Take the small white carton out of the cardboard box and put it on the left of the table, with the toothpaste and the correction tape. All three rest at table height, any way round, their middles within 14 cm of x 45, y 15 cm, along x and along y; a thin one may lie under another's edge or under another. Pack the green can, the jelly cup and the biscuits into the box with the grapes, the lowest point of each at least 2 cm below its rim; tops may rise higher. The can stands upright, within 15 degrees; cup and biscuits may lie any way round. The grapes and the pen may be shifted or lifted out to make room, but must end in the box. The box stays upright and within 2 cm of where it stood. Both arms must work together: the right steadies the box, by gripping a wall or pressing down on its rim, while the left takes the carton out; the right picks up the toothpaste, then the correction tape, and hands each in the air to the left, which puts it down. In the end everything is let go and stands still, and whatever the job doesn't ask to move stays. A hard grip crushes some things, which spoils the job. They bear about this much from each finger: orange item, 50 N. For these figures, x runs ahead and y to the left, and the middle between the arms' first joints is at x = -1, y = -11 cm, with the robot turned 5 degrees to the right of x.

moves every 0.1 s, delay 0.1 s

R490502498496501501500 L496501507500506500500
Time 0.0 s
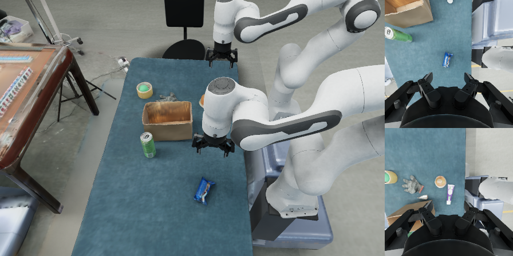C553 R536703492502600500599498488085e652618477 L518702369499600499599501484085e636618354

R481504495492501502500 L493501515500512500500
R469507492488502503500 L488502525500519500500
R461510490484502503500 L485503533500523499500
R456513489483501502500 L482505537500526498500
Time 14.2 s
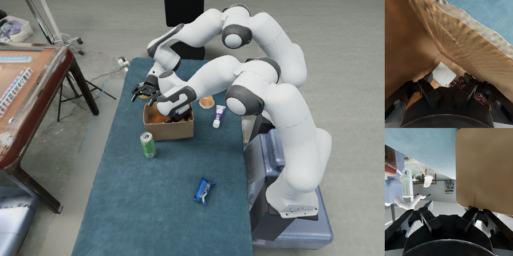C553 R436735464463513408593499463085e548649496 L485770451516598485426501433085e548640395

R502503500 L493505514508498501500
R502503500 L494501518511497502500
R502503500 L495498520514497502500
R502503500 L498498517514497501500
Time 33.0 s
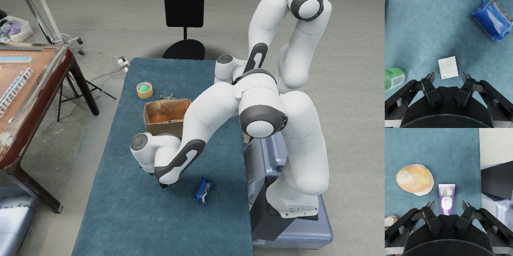C553 R541769485503600499597497474075e599611483 L467769380516598507538501407075e547630369

R495510501 L505464495
R495508501 L506473495
R496507501 L506480494
R496506502 L505485494
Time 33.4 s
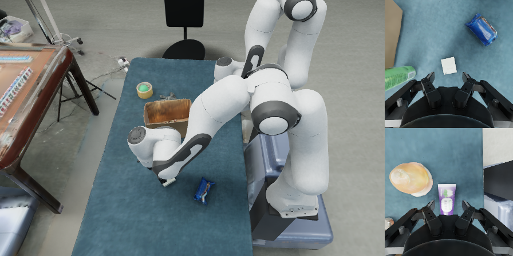C553 R541772485504600499597496474075e594613483 L467757380515598509538502408075e553625367

R496505502 L504488494497500499500
R496505502 L503489494497500499500
R496504502 L503490494497500499500
R496504502 L503490493497500499500
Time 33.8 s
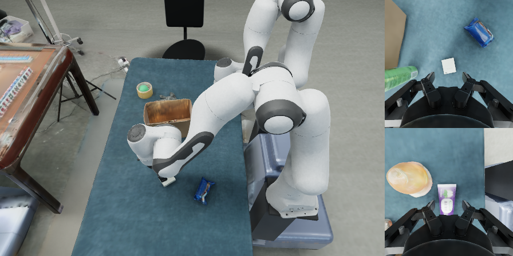C553 R541773485504600499597496474075e592613484 L467754380515598510538503408075e555624367

R496504502 L503489493497500499500
R496503501 L502492493496500499500
R496503501 L502494494496500499500
R496502501 L502497494496500499500
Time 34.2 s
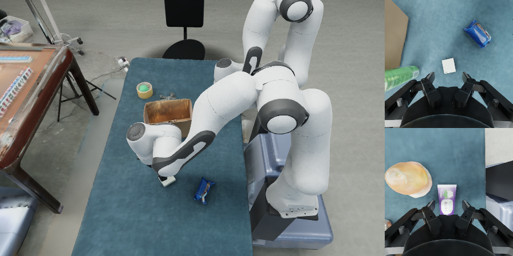C553 R541774485504600499597496474075e591614484 L467751380516598510538503408075e556623367

R496501501 L502498494496500499500
R496501501 L502499493496500499500
R496501501 L502499493496500499500
R498501501 L501499494496500499500
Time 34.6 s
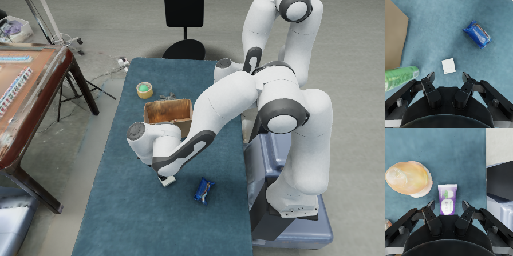C553 R540774485503600500597497474075e591614484 L468751380516598509538502408075e557623367

L501499496
L500499498
hold
hold
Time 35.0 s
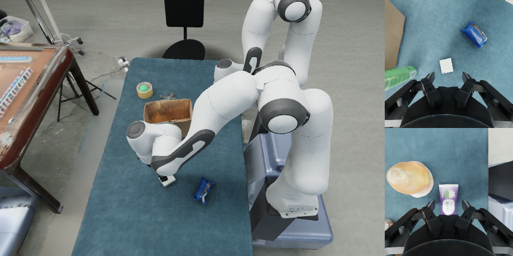C553 R540775485502600500597498474075e590614484 L468751378517598506538500408075e557623366

hold
hold
hold
R501499500500500500460
R501499500500500500460
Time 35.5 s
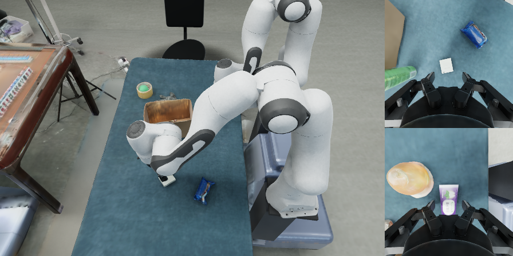C553 R540775485502600500597498474073e590614484 L468751378517598506538499408075e557622366

R501499500500500500460
R501499500500500500460
R501497500500500500460 L507493500502494500500
R501496500500500500460 L515485499503489499500
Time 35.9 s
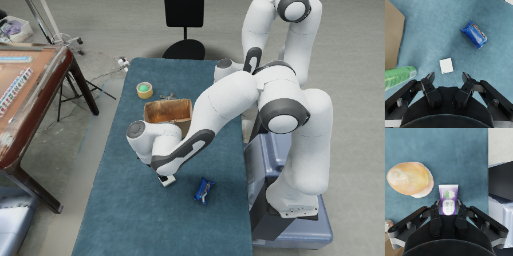C553 R540775485502600500597498474042e590614484 L468751378517598506539499408075e557622366

R501483500500500500460 L526475498504482498500
R501470499 L536467497506477497500
R498454488498499501490 L543462499508474497500
R495440476495498502490 L546460501509473498500
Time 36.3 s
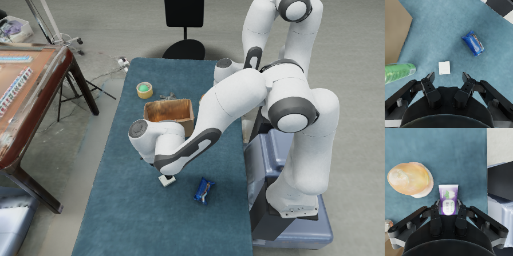C553 R540773485503600500596497474042e593613484 L473745377518598509553498415075e563619365

R493442463492496503490 L544464504509475499500
R493449452490494504490 L540469506509477499500
R494460446488493504490 L537473508508479499500
R498474459491494502490 L526483507507485499500
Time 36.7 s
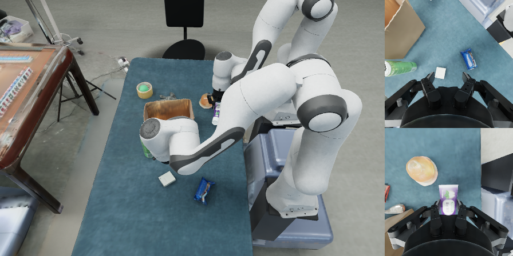C553 R537761477500600495597498475042e608610481 L484734378517597518571500430075e577613361

R498479459490494501490 L525484509507485499500
R496479458489494501490 L526484512507484499500
R493476451487494501490 L529481514507482499500
R494477459489495501490 L523484512506486500500
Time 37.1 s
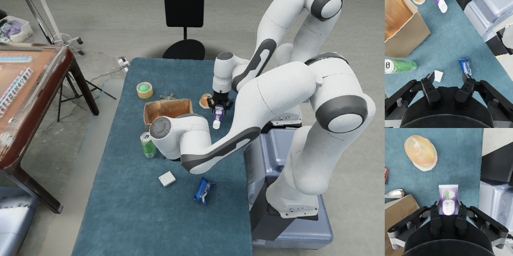C553 R536757467499599488598499480042e613610481 L491729379516596523581501441075e586611359

R494476456488494502490 L526482518506486500500
R494474454487494502490 L529480524507484500500
R494472448485493502490 L533479529507482499500
R496475457488494502490 L527483523506486500500
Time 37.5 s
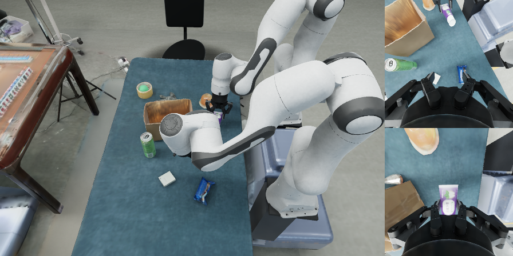C553 R533754457498598481599498483042e613610481 L498724383514595528589501454075e596610357

R496474456488494502490 L527484526506487500500
R496474454487494502490 L528484531506487500500
R495472448485493502490 L530484537506486500500
R497475455487494501490 L525487532505489501500
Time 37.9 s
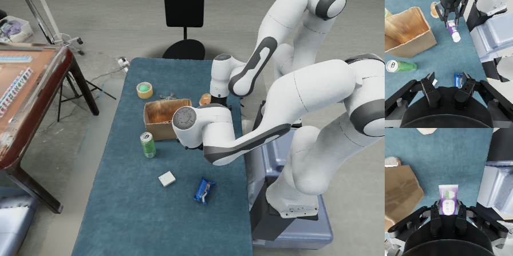C553 R531750446497596474599499487042e613610481 L506719390512594532594500466075e606610355

R496470457488494501490 L526487533505489501500
R494466459488494501490 L526487535506488501500
R493461456487494501490 L527486539506486501500
R495464462488495501490 L522489532505489501500
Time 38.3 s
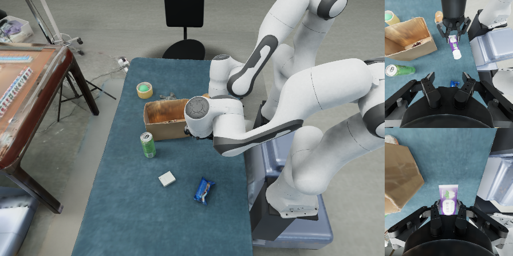C553 R528745437498595468600499491042e613610480 L513715400510593535597499475075e615611354

R497461470490496501490 L522490533505489502500
R499459477491496501490 L523491534505488502500
R500456481492497501490 L525492538506486502500
R502462485493498501490 L519494529505489502500
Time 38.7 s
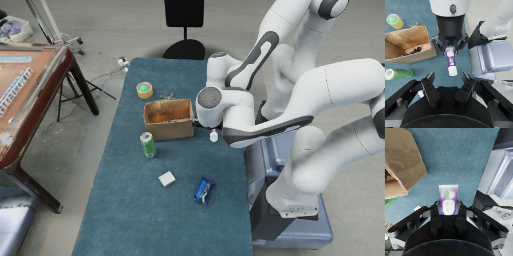C553 R525739431498593463600500494042e615610481 L520712409508592538599498485075e623613353

R504470489494498500490 L514507521504492502500
R506478493496498500490 L508517514504493502500
R507483494496498499490 L505524511504494502500
R506485494497498499490 L504522509503495502500
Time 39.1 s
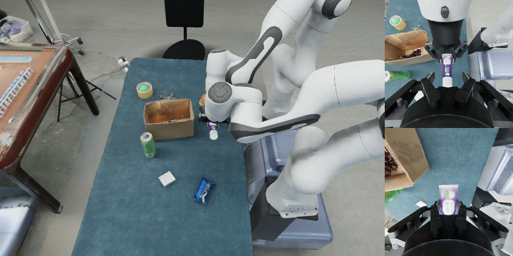C553 R524734429497592460600501494042e618610482 L525713415505592540600498492075e628615352

R507485494497498499490 L501520507503496501500
R505486495497499500490 L498517507503497501500
R503488496 L496516506503498501500
R502493498 L495516506503498501500
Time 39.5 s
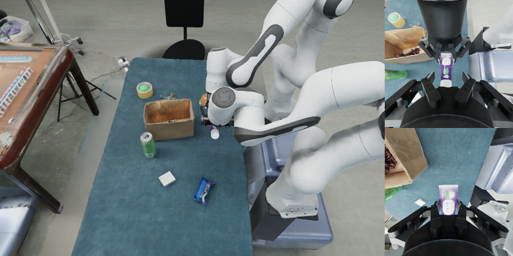C553 R526731428498591458600500495042e620610483 L527718416503592540600499494075e628615352

R502498499 L495517506
R502502500 L495517506
R502505500 L495517506
R502505500 L495515506
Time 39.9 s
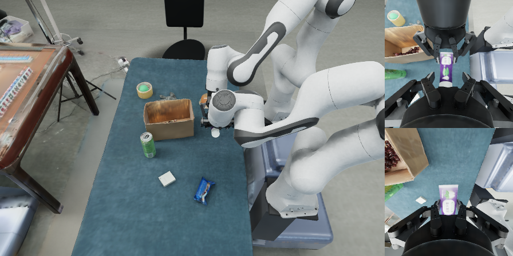C553 R526729428498590457600500496042e622610484 L527720416503591540600499496075e626614352

R501504500 L495512505
R500503500 L495509505
R499502499 L495507505
R498501499 L495506505
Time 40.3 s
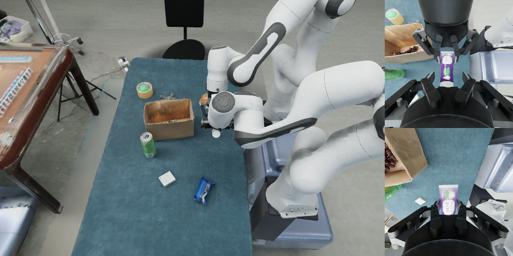C553 R526730428499591458600500496042e622610484 L527722416503591540600498496075e625614352

R498501499 L495506505
R498501499 L496506504
R498501499 L497505503
R498501499 L498503502
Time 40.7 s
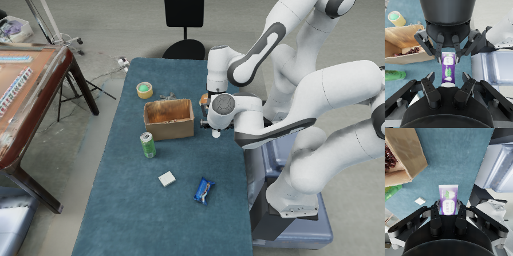C553 R526730428499591458600500496042e622610484 L526723417502591542600500496075e624613353

R498501499
R499501499
L499497501
L499497501
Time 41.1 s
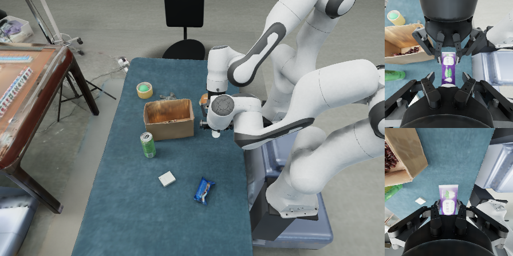C553 R526730428498591458600500495042e622610484 L526724417502591542600500496075e622613353

L499497501
L499497501
L499497501
L500498501
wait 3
L501499499500500500460
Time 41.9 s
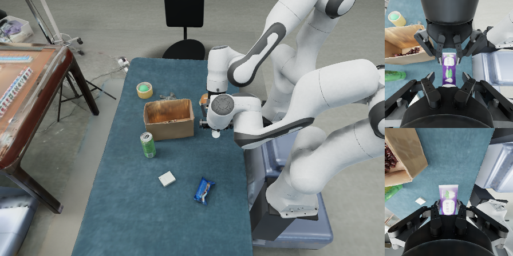C553 R526730428498591458600500495042e621610484 L525724417502591542600500496075e622613353

L501499499500500500460
L501499499500500500460
L501499499500500500460
L501499499500500500460
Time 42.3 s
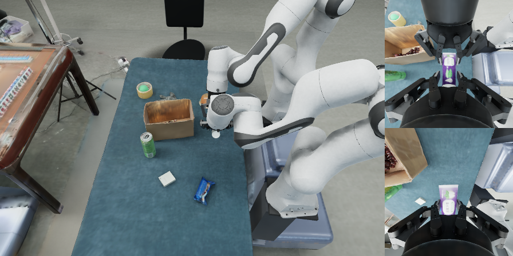C553 R526730428498591458600500495042e621610484 L525724417502591542600500496041e622613353

L500499499500500500465
L500499499500500500467
L500499499500500500467
L501499499500500500467
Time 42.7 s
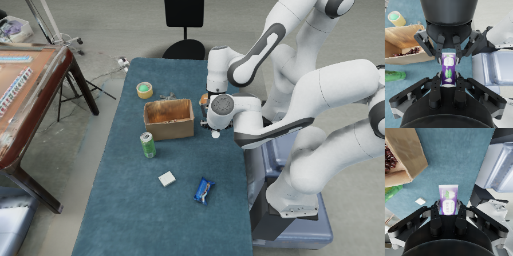C553 R526730428498591458600500495042e621610484 L525724417502591542600500496033e622613353

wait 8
R500499499500499500520
R500499499500499500520
R500500499500499500520
R500500500500499500512
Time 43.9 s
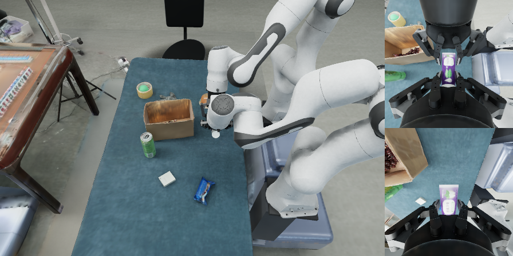C553 R526730428498591458600500495056e621610484 L526724417502590543600500495033e623613353

L499501499
R500502502 L499503499
R500502502 L499503498
R500502502 L499503499
R500502502 L498502499
